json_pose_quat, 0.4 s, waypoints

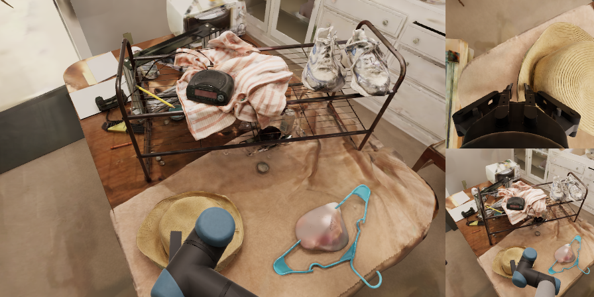R 306 191 81, -13 18 -98, 82 58 0, 26. Camera 150 8 872, 54 33 -77, 52 -85 0
{"arm": {"position": [0.306, 0.191, 0.081], "rotation": [0.096, -0.457, -0.883, -0.049], "gripper": 0.026}}

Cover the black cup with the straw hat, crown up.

{"arm": {"position": [0.308, 0.187, 0.098], "rotation": [0.098, -0.456, -0.883, -0.051]}}
